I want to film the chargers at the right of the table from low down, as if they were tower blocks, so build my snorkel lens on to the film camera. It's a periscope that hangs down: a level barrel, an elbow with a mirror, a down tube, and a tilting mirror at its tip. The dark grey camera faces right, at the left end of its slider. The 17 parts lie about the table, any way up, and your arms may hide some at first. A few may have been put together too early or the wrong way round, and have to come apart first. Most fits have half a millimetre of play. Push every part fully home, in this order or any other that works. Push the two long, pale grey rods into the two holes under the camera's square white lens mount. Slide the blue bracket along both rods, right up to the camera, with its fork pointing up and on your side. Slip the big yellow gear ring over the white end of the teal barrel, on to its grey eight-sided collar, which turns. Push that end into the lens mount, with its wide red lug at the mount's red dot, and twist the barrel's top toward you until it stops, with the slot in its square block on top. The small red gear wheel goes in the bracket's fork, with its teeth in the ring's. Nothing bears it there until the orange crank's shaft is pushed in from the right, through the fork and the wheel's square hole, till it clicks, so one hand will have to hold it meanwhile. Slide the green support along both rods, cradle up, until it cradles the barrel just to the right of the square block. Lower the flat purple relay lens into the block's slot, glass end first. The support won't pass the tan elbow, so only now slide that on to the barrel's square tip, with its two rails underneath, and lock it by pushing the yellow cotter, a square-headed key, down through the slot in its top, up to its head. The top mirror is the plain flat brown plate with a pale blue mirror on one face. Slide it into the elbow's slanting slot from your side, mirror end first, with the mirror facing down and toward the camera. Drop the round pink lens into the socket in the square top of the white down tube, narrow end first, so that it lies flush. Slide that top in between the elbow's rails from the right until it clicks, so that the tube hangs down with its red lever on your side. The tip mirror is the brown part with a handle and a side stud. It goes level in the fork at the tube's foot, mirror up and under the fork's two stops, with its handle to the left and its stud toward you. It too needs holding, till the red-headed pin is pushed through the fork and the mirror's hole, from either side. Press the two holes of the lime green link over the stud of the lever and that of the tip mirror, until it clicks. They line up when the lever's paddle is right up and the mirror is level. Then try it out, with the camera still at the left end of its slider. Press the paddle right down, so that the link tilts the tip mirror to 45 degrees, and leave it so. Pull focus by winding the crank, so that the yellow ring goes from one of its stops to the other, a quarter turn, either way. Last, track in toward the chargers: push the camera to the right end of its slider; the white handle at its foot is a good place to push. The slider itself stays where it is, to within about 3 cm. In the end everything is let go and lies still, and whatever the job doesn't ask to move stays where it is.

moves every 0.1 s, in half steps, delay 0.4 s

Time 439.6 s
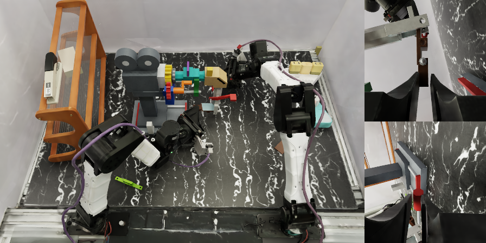C559 R523714421414546520547588499013 L508709390569517570476597501013

L497502494
L497502494
L497502494
L498502496
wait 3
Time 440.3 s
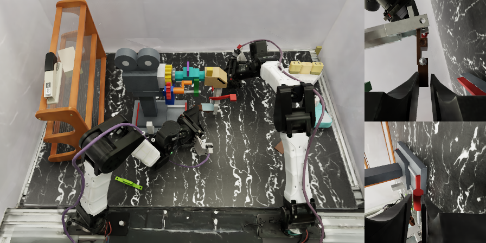C559 R523714421414546520547588499013 L507709390569516571476597501013

L500502502498504502490
L503502506498508500490
L503504508496512500490
L507504509494516503490
L509504509494520503490
L511506509492520503490
L513506509492522505490
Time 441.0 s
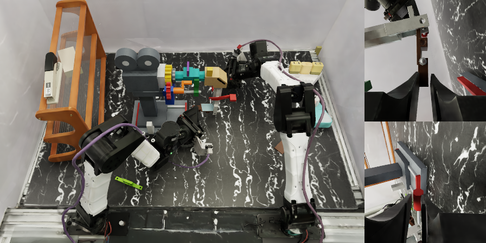C559 R523714421414546520547588499013 L507709390569516571477597501013

L515506510492522505490
L517500510494518505490
L517494508496514502490
L515494506498510502490
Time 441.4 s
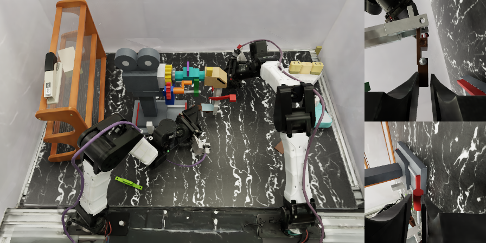C559 R523714421414546520547588499013 L507709390573516567478597501013

L511492507500508502490
L509492509500506502490
L509490509500506502490
L507492507
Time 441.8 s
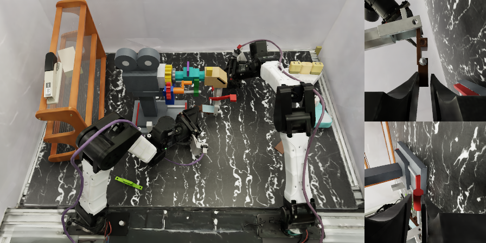C559 R523714421414546520547588499013 L508711390577519561476597499013

L505490506
L500490504
L498490504
L498490504
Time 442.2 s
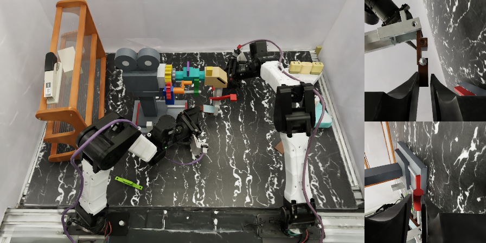C559 R523714421414546520547588499013 L509711391578520560476597499013

L498490504
L498490504
L498490504
L498490504
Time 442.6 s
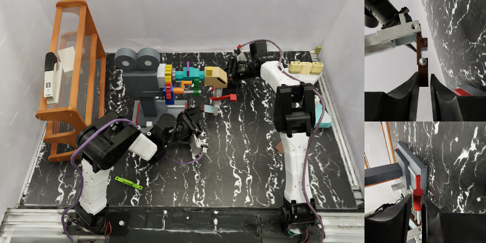C559 R523714421414546520547588499013 L510711391579521558475597499013

L498490502
L498490502
L498492502
L498496502
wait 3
L504502500
L512502499498500498490
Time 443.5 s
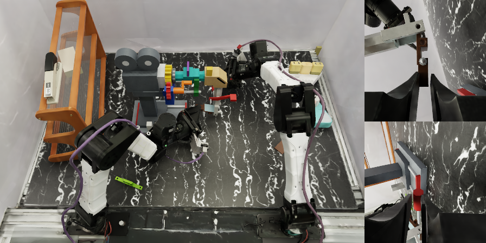C559 R523714421414546520547588499013 L510710391579520558475597499013

L518504496
L516506496498502496490
L519514492496502496490
L523520489494504497490
L525520489492504497490
